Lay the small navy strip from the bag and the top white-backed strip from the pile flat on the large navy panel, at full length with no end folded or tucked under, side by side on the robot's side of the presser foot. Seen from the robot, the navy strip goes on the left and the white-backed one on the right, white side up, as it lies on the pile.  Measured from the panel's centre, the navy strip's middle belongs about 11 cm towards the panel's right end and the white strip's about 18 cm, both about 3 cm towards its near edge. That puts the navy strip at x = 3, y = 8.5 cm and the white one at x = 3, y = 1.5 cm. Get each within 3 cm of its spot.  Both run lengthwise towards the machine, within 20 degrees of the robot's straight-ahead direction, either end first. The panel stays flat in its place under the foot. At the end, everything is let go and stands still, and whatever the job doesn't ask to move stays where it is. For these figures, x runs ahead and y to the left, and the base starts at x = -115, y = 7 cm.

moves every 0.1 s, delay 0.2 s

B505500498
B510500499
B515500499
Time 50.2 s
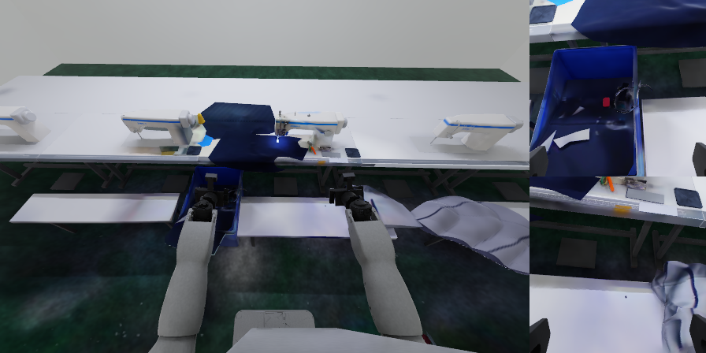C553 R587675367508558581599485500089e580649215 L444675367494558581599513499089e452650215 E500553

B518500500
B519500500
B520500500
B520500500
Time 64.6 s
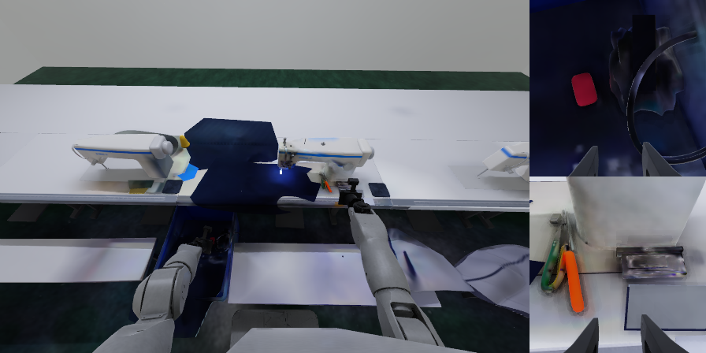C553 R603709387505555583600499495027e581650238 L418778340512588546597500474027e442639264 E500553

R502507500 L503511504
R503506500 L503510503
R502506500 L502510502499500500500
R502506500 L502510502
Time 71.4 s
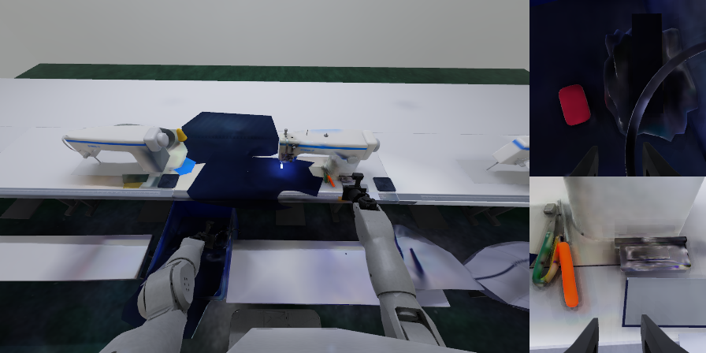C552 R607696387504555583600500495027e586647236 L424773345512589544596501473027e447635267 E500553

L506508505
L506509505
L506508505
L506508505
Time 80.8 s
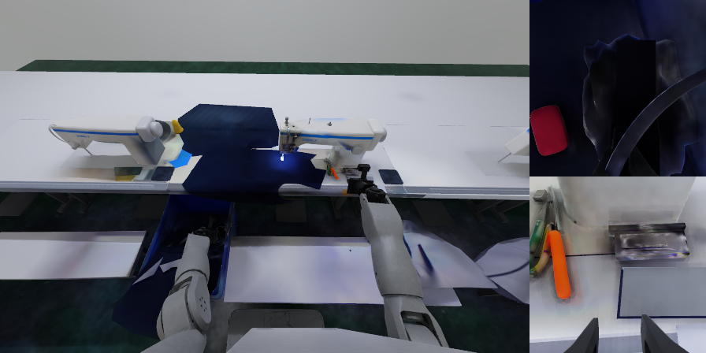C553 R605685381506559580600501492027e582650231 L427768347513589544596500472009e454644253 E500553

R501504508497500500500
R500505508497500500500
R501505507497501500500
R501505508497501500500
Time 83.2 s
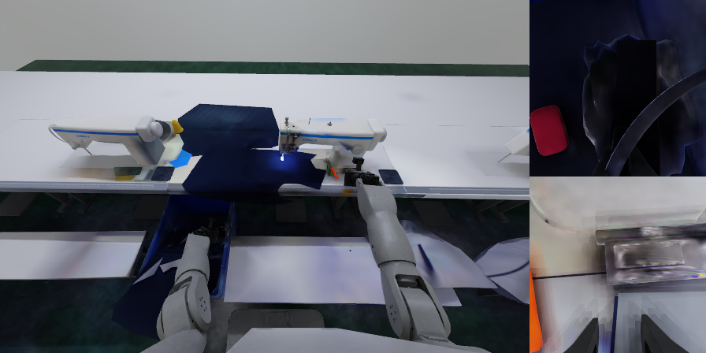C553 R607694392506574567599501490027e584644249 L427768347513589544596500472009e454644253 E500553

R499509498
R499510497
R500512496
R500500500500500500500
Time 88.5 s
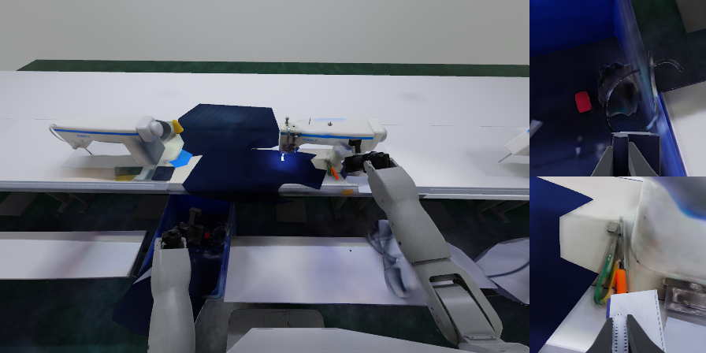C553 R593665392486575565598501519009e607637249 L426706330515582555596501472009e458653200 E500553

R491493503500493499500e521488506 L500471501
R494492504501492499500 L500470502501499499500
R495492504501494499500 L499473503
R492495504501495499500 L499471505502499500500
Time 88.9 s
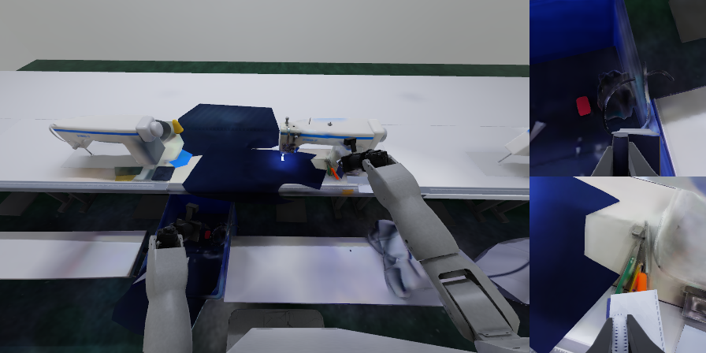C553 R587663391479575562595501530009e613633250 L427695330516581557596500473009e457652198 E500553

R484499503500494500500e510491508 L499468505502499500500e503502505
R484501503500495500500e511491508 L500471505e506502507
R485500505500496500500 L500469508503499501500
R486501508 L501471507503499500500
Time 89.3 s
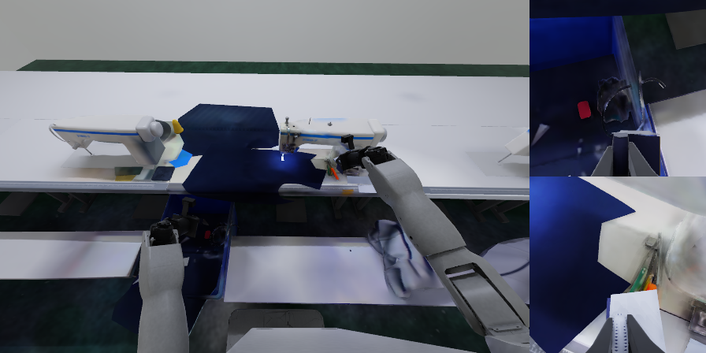C553 R582662392474575561593501538009e616630253 L428683331516580558596500473009e456652198 E500553

R485503507501498500500 L500474505
R488503503e502497505 L499484503
R486505501e503496505 L498486503501499500500e510502509
R491504503500498500500 L499487503e515502510
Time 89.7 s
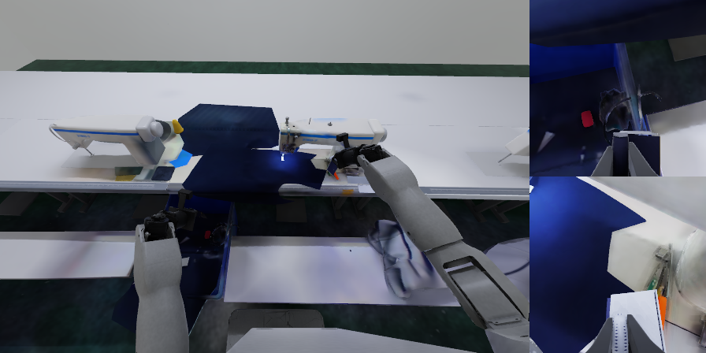C553 R578662395473575561592500540009e617628256 L428672333516578560597500474009e456653201 E500553

R496502505 L501486504502499500500
R496500505 L503487504
R494502503 L501491502
R494503502500499499500e505495504 L499493501e511501508
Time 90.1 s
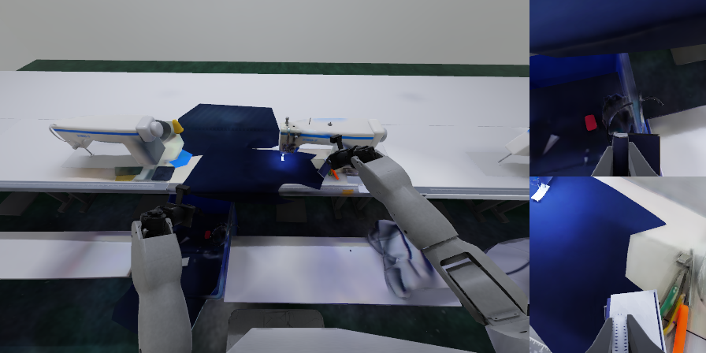C553 R573663395471575560591501542009e617627258 L428667335515577562597501475009e459653204 E500553

R493504502e507494505 L499493501501499500500e515501509
R494500502501498500500 L500491503
R499498504 L503492502
R501500503 L501496501
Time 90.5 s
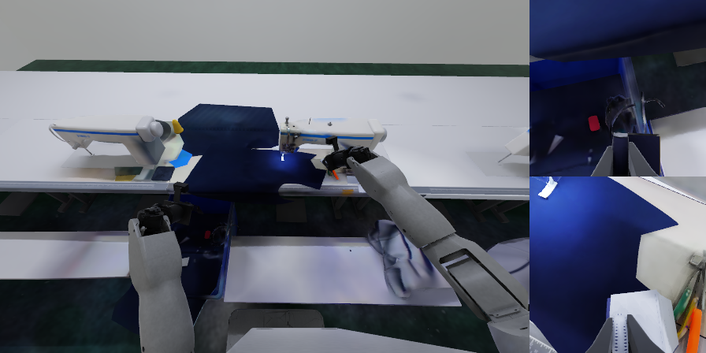C553 R569665395471575559590501544009e617626259 L427664335514577562597502475009e461653206 E500553

R499502501 Le510501506
Re504497502 Le511501505
Re504497502
hold
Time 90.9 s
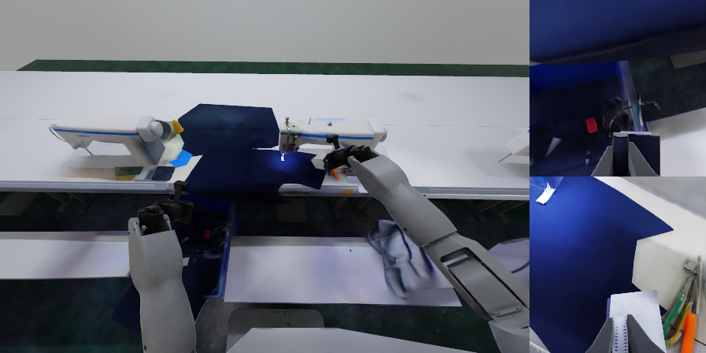C553 R570664396471575560590501544009e618625260 L428663335515577562597501475009e462653207 E500553

R502499502
hold
hold
hold
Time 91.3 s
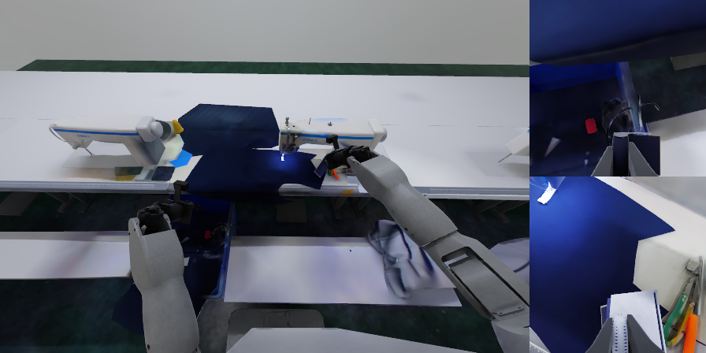C553 R570665396471575560590500544009e618625260 L428662335515577562597501476009e464653208 E500553

hold
hold
R500502499
hold
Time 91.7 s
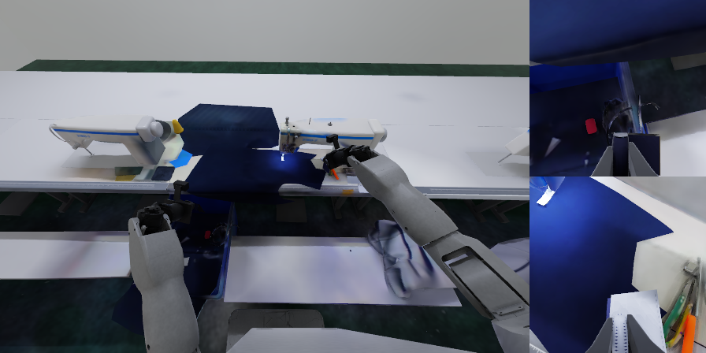C553 R570664396471575560590500544009e618624260 L428662335515577562597501476009e464653208 E500553

hold
hold
hold
R499502500
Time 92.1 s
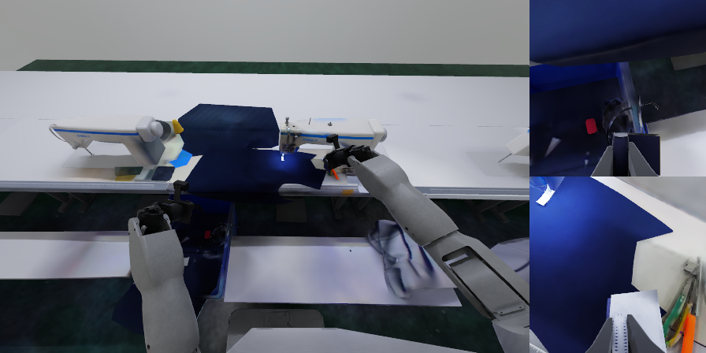C553 R570664396471575560590500544009e619624260 L428662335515577562597501476009e464653208 E500553

hold
hold
hold
hold
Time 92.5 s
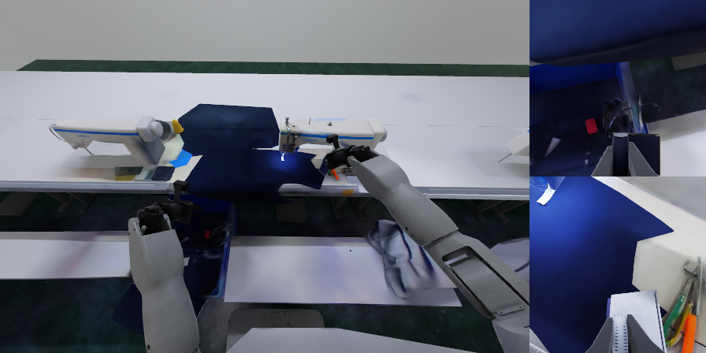C553 R570664396471575560590500544009e619624260 L428662335515577562597501476009e464653208 E500553

hold
hold
hold
hold
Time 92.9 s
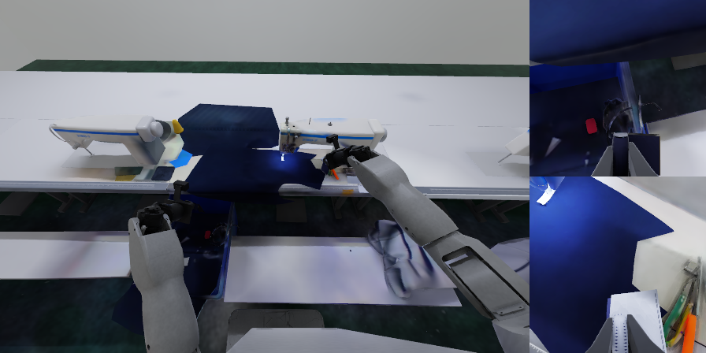C553 R570664396471575560590500544009e619624260 L428662335515577562597501476009e464653208 E500553

hold
hold
hold
hold
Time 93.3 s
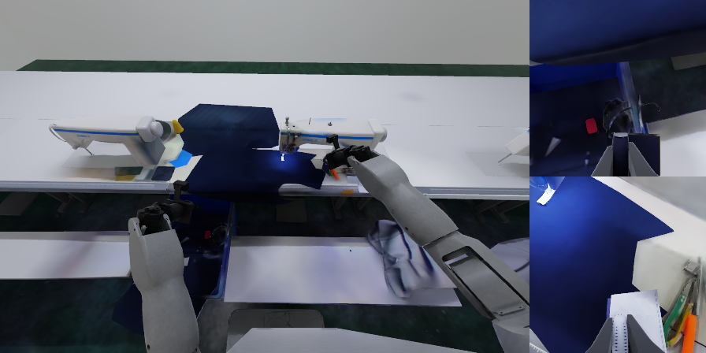C553 R570664396471575560590500544009e619624260 L428662335515577562597501476009e464653208 E500553

hold
hold
hold
hold
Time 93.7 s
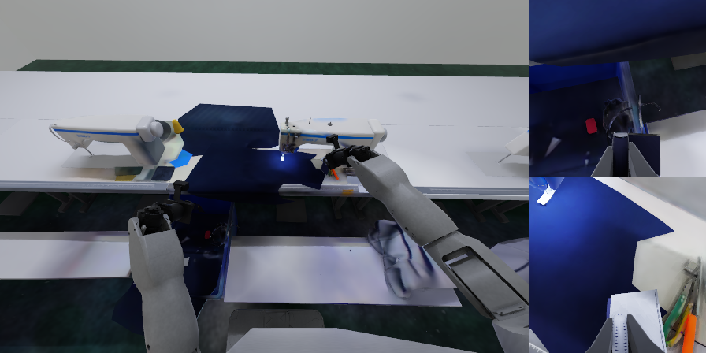C553 R570664396471575560590500544009e619624260 L428662335515577562597501476009e464653208 E500553

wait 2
L501502501e500501501
L503502506501500499500e500501504
L506503513e501501508
L512504522503501498500e501501513
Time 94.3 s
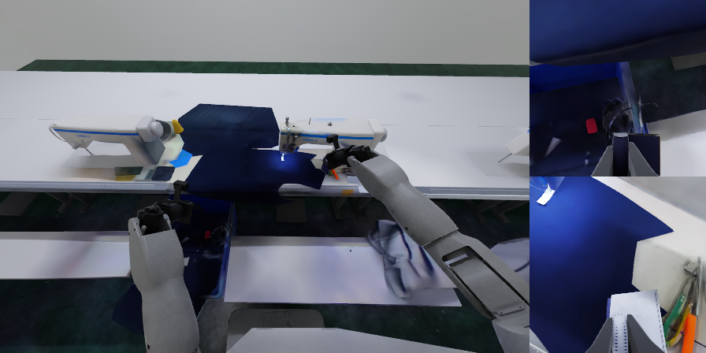C553 R570664396471575560590500544009e619624260 L428662336515577563597501476009e464653209 E500553

L516504529504502498500e502501517
L519505533504502497500e502500520
L521505538505501497500e502500523
L526503544505501496500e503499526
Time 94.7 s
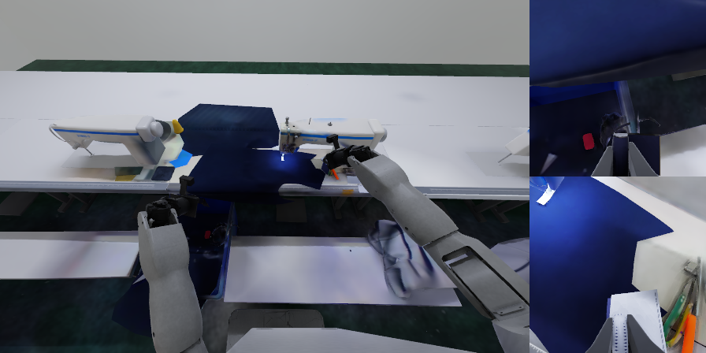C553 R570664396471575560590500544009e619624260 L432664344517574565597501475009e465653213 E500553

L528503547505501496500e503498529
L530501550506501496500e503497532
L533500552506500496500e504496533
L535500553505499496500e504495534
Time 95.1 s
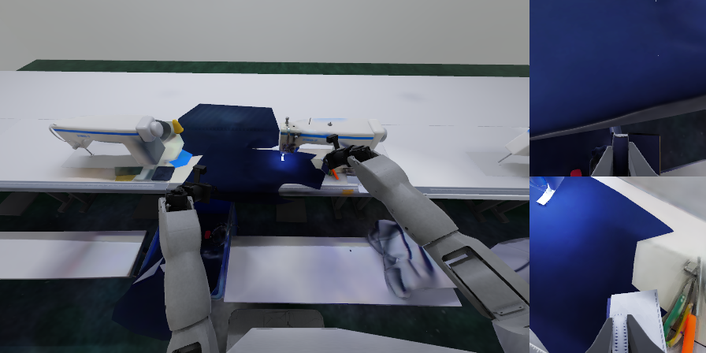C553 R570664396471575560590500544009e619624260 L442665361520568570597498474009e466652223 E500553

L537499554505499496500e504493536
L538498554505499496500e504491537
L538498552504498496500e504490537
L538497550503497496500e505488537
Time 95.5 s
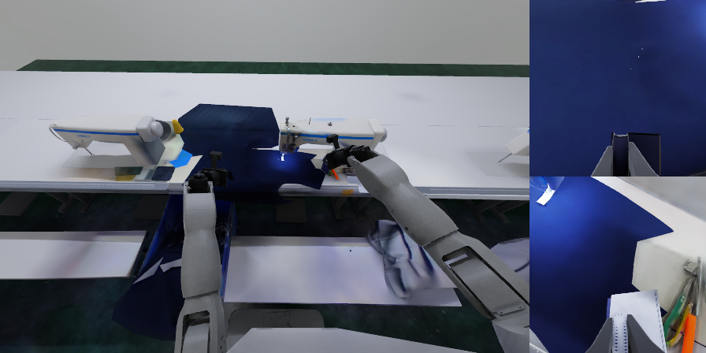C553 R570664396471575560590500544009e619624260 L456666382522562576597496476009e467649236 E500553

L537497548502496497500e505487537
L536497546502495497500e505486537
L535497543501495497500e505484536
L531499540500494498500e505483535
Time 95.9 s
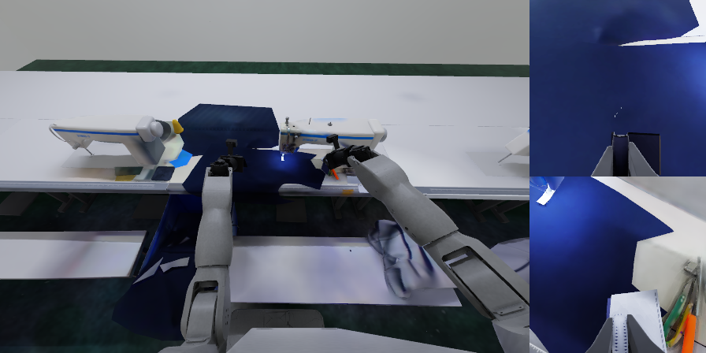C553 R570664396471575560590500544009e619624260 L470665401519558579598493481009e469645250 E500553

L527500536499493499500e504482534
L523499533498493500500e504482533
L520500529498493501500e504481531
L515501526497492501500e504481529
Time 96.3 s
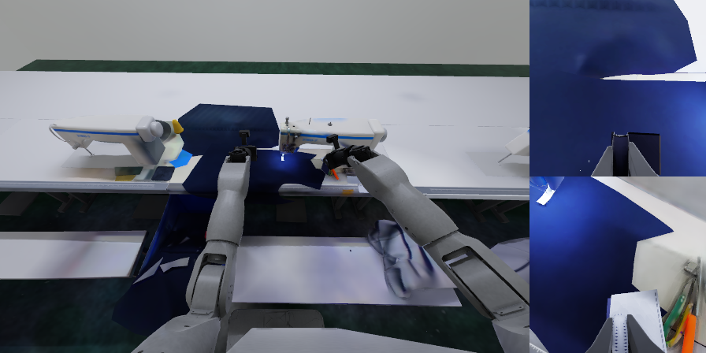C553 R570664396471575560590500544009e619624260 L482666416512558581599491491009e471638263 E500553

L512502522497492501500e504481527
L509502518496492502500e503482524
L506501515496492502500e503483522
L503501513497493502500e503484520
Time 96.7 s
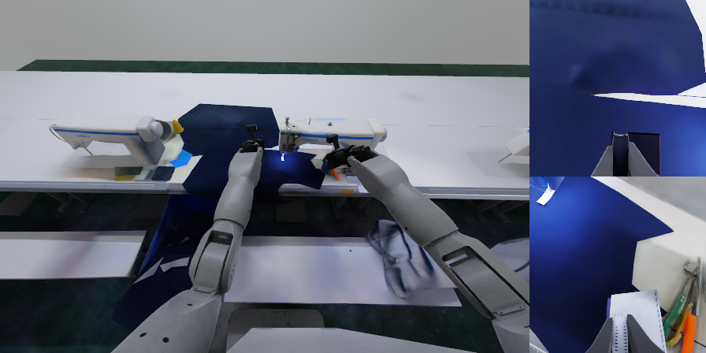C553 R570664396471575560590500544009e619624260 L487667425501561579600493503009e472631274 E500553

L499500511497493503500e502485517
L499502507497494503500e502487515
L499502506497495502500e502489512
L497501505498495501500e501491510
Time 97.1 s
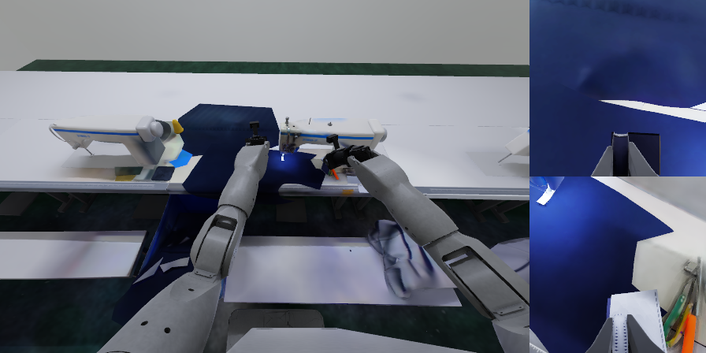C553 R570664396471575560590500544009e619624260 L488668429491565575599498514009e473624281 E500553

L499501503498497501500e501494507
Le501497504
Le500499502
L501503500
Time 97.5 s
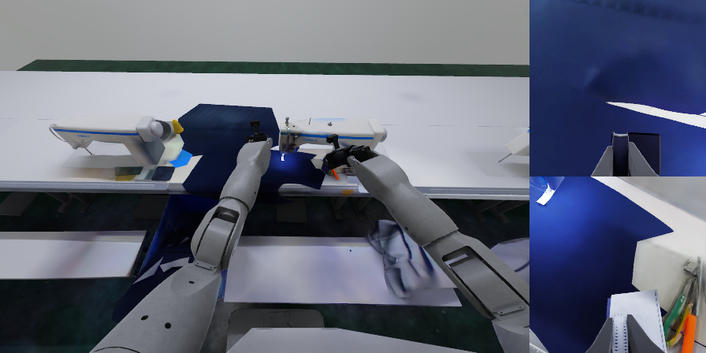C553 R570664396471575560590500544009e619624260 L487667431485567573598500520009e474621285 E500553

L501503499
L500502500
hold
hold
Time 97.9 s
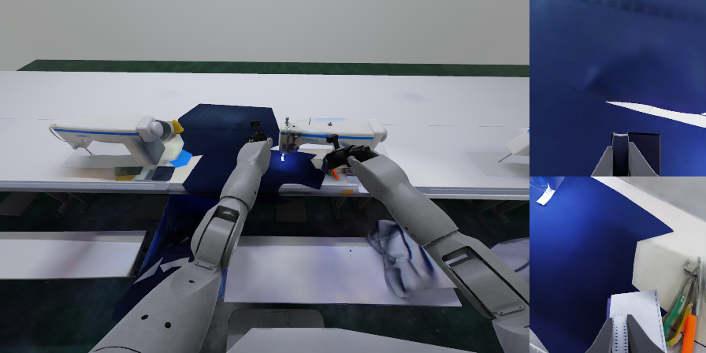C553 R570664396471575560590500544009e619624260 L487668430485567573598500520009e474621285 E500553

hold
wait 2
L502513494499499500500
L504524489
L508526479497500499500
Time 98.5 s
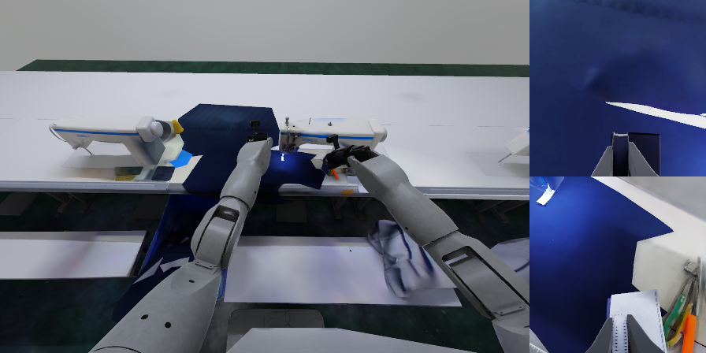C553 R570664396471575560590500544009e619624260 L487668431485567573598501520009e474621284 E500553

L511527471494501499500
L512525465493500498500
L513520466494500498500e494522477
L514517467495500498500e492521477
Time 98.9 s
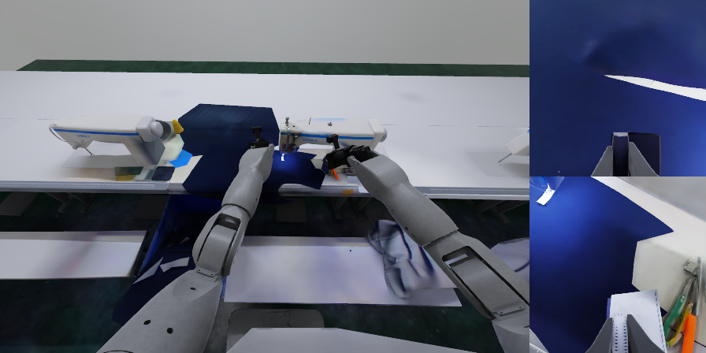C553 R570664396471575560590500544009e619624260 L489675423485570570598501520009e474625280 E500553

L511517467495501499500
L503518467494499499500
L507521465493500498500
L515524470492503498500e497512485
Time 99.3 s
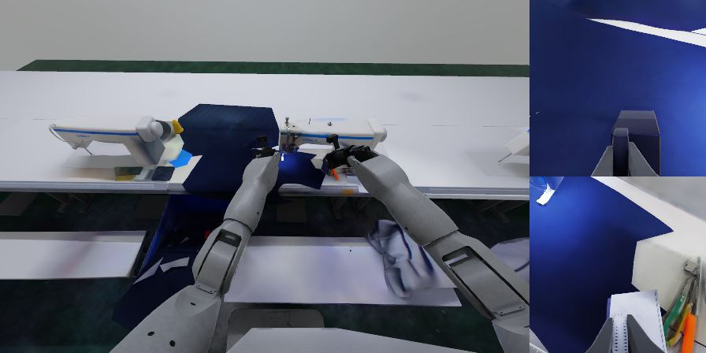C553 R570664396471575560590500544009e619624260 L496679411487575564598500520009e474632272 E500553

L522525475492506498500e495507493
L514517486495505499500
L510508494498505500500
L514507496498506500500
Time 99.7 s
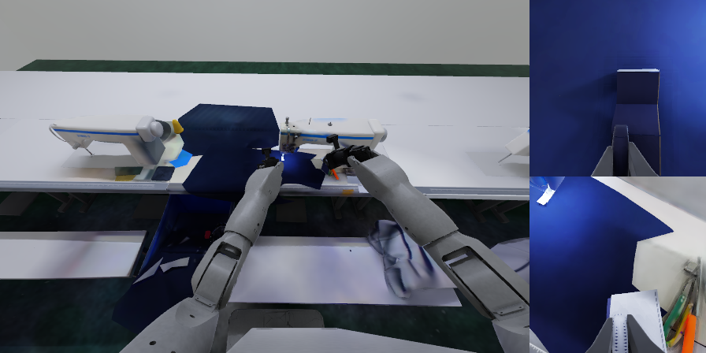C553 R570664396471575560590500544009e619624260 L503689399492583556599500515009e473636266 E500553

L516507495498506500500
L510505497499504501500e490500505
L508502499500503501500e487499506
L506500501500503500500
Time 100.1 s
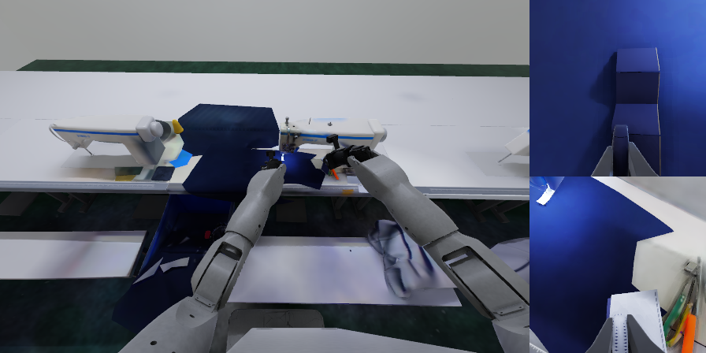C553 R570664396471575560590500544009e619624260 L508692396496584554600500508009e473636266 E500553

L499500503501502501500
L503501501501503500500
L507503499
L507502499500502500500e491498506
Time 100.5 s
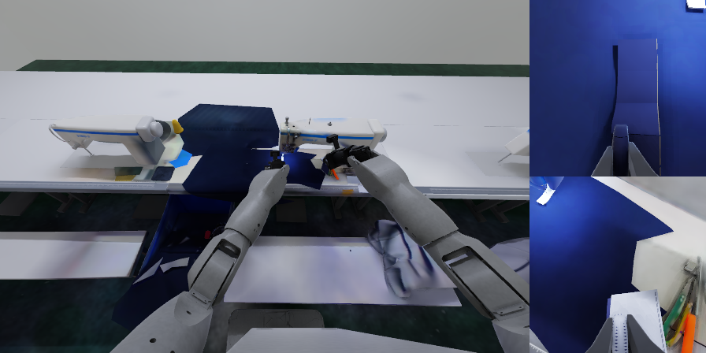C553 R570664396471575560590500544009e619624260 L512691396498584554600500504009e470636267 E500553

L506502500500503501500e489497507
L502500503
L494499505
L496500502
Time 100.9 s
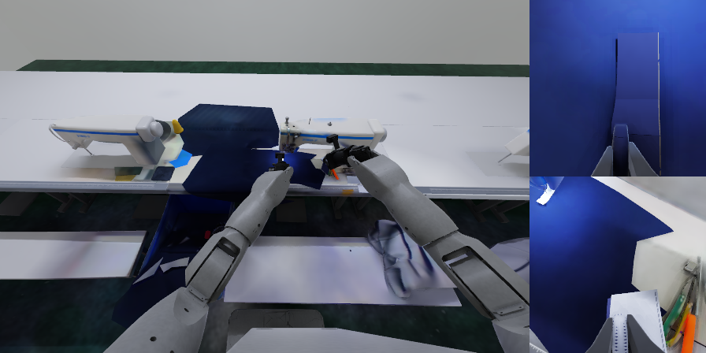C553 R570664396471575560590500544009e619624260 L517692395501584554600499499009e468635268 E500553

L498501500
L498502500
L498502500
L498501501
L498501501
L498501500
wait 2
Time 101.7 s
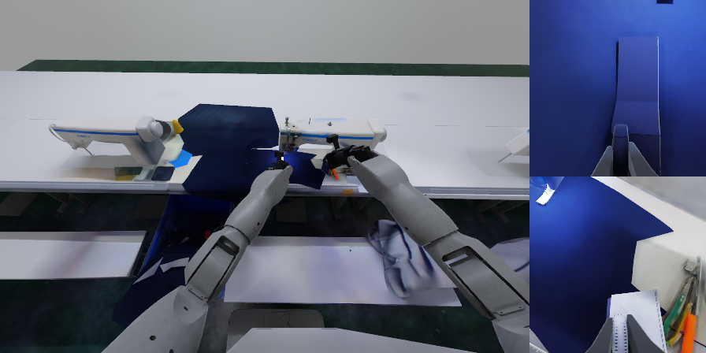C553 R570664396471575560590500544009e619624260 L516692395500584554600500499009e468635269 E500553

hold
hold
hold
L501501500500500500521
L500501500500500500521
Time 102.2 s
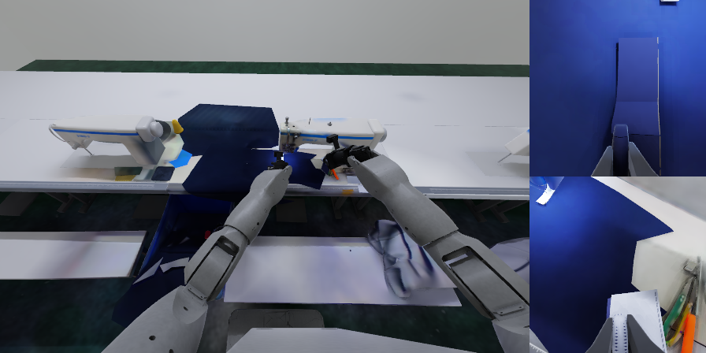C553 R570664396471575560590500544009e619624260 L515692396500584554600500499009e468635269 E500553

L500502500500500500513
hold
hold
hold
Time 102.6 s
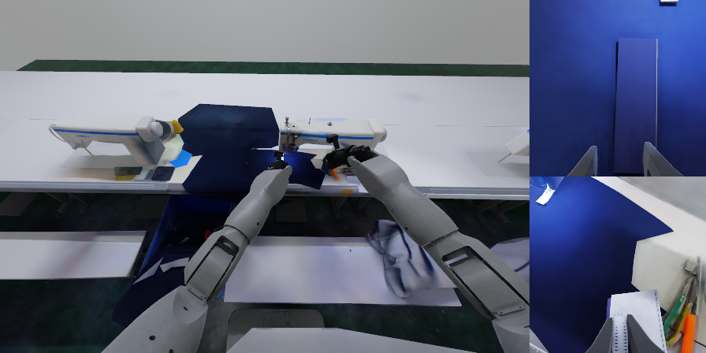C553 R570664396471575560590500544009e619624260 L515692396500584554600500499028e468635269 E500553

L501500500
L501498500
R491505499500499500500 L498485496
R482509499500497500500e499498505 L495473492e485507494
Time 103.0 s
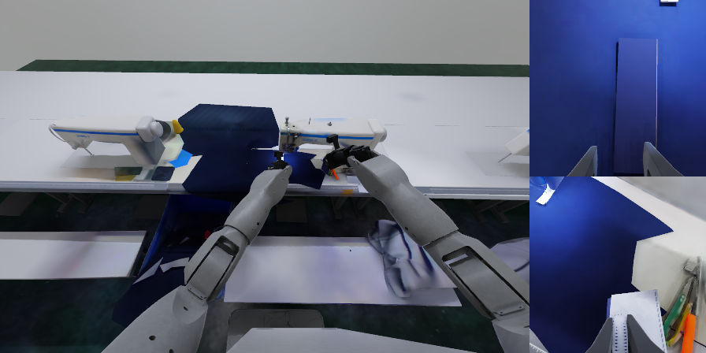C553 R570664396471575560590500544009e619624260 L515691396500584554600500499028e467635269 E500553

R472514499500495500500e497497509 L490470487501502499500e476509490
R468515500500493501500 L482476484
R476510502500494501500 L481487485500501501500
R480510502500494500500 L480494482501503499500
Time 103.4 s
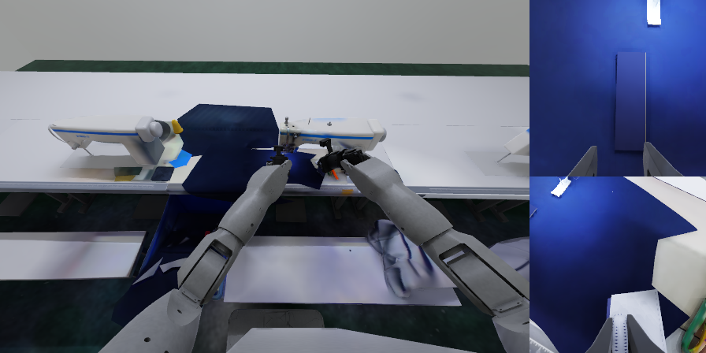C553 R562669395468575558587500548009e618624262 L513679393501583556600500498028e462636267 E500553

R479512501501492500500 L477492479502505499500
R477515500501491500500 L470492476503506500500e449507481
R485511500500495500500 L478499483501504501500e459501491
R486510501500493500500e498494511 L476497484502504501500e457499491
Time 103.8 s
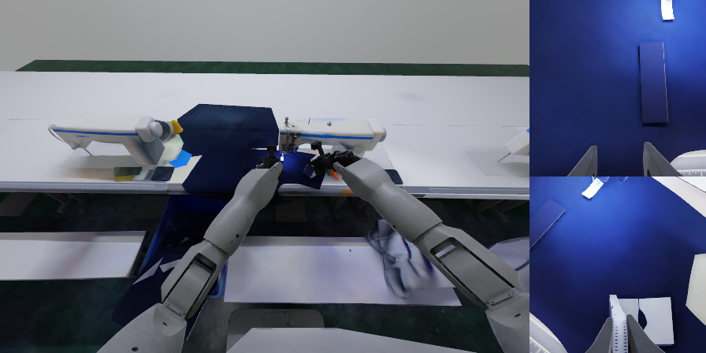C553 R554674395462575554582501557009e615623265 L505673387505581558600499493028e452640261 E500553

R483514500500490500500e498492514 L472491482503504500500
R482515502500488499500 L472487478503506499500
R491508505501493499500 L479498483501503500500e460494491
R493506504501493500500 L476499484501503501500e456490493
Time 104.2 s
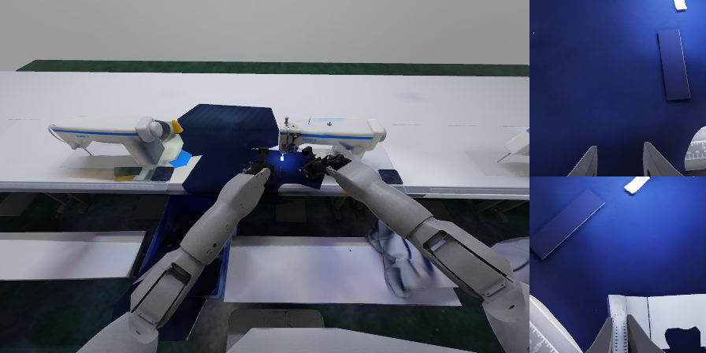C553 R546681393455575548574501568009e614621269 L497669381509579561599499487028e436640256 E500553

R487508500501489501500 L474493482502505501500
R486512499500488500500 L469484481504506500500
R493507501500493499500 L476493487502503500500e458484493
R493504502501493500500 L477498484501503501500e456479494
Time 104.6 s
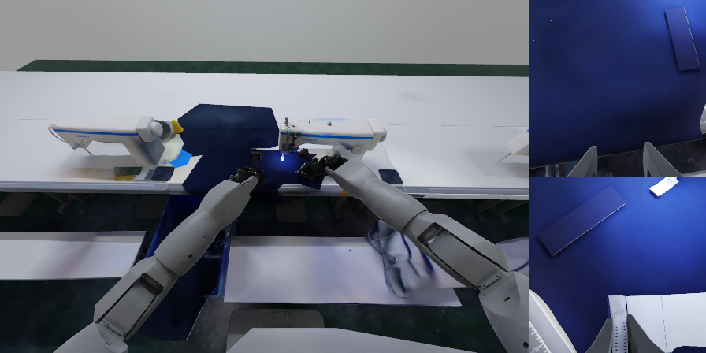C553 R542684393448575542564501577009e612619273 L488666373513577562598499481028e420636251 E500553

R492506500501490500500 L477497482501504501500
R493507501500490500500 L477488485503504500500
R494506501500493500500 L478492488502503500500e464478493
R495502502501495500500 L485497490e470479499
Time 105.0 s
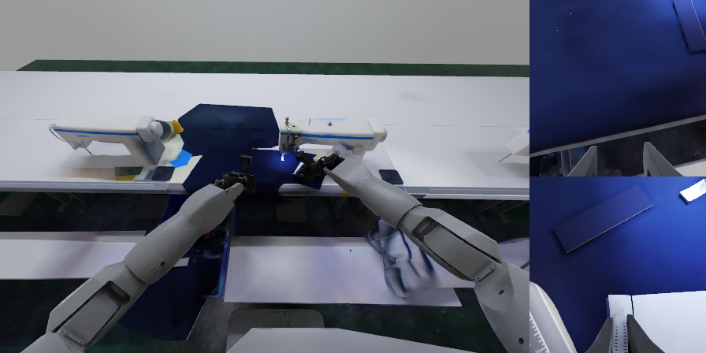C553 R540687393444575535554501584009e609617276 L480663367516576563597500476028e404630248 E500553

R493505499501490500500 L491503493
R492508497500487500500 L496498501
R493507499500489500500 L503498502
R493503500501487500500 L503500500e492490507
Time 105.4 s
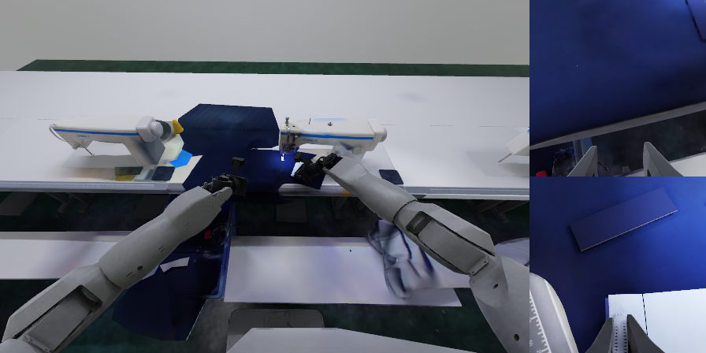C553 R538690392439575528543501590009e607615280 L474663363517575564597501474028e394623246 E500553

R494504498501484500500 L503501500e490488509
R496503500500488499500 L499498502
R495502501500489500500 L494497504
R495503498500485500500 L500503498
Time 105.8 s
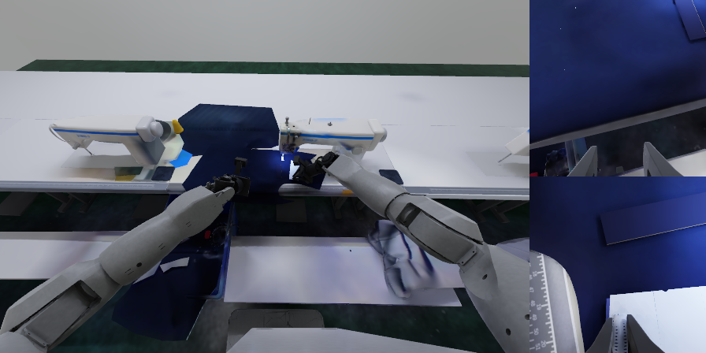C553 R536692390435575515524501597009e601613285 L476662363519575563596499473028e393621248 E500553

R495504498501488500500 L503506497e492491506
R495501501501495500500 L501504498e493491505
R496500501 L498498502
L497497504
